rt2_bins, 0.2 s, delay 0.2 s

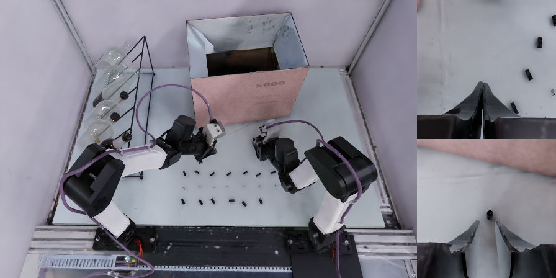R 349 -135 35, 85 43 -31, 45 -90 -1, 19. L 292 21 73, 35 -76 -55, -91 -42 0, 0. Camera -183 9 954, 51 3 -86, 2 -100 -3

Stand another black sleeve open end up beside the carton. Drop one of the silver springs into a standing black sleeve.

0 123 126 126 117 150 108 196 117 131 129 146 133 107 196
